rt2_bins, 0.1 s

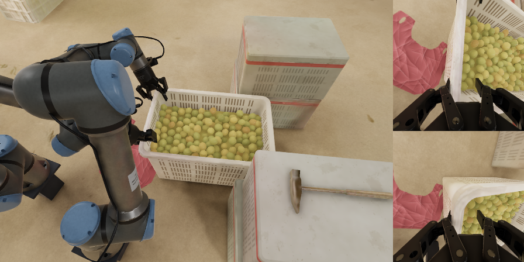R 548 -44 282, -1 -47 -88, 51 -76 40, 57. L 350 -148 286, 46 -13 -88, 52 -76 38, 57. Camera 42 -585 1073, 48 32 -82, 56 -83 0

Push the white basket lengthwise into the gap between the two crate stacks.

0 128 127 128 128 128 128 91 128 128 128 128 128 128 91
